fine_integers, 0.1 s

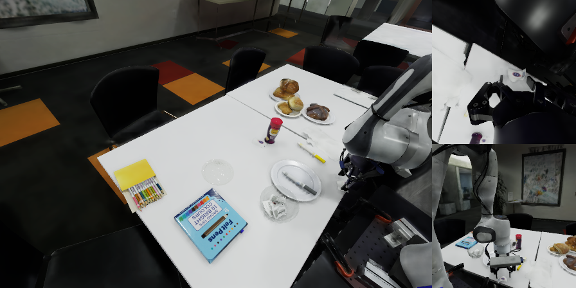R 277 -147 20, -1 0 -100, -60 80 0, 68. Camera 248 528 607, 54 -46 -71, -58 -81 8
27739,-14685,2016,9879,-29755,-16,6835

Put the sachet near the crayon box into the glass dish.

27805,-14591,1017,9937,-29732,-57,6821
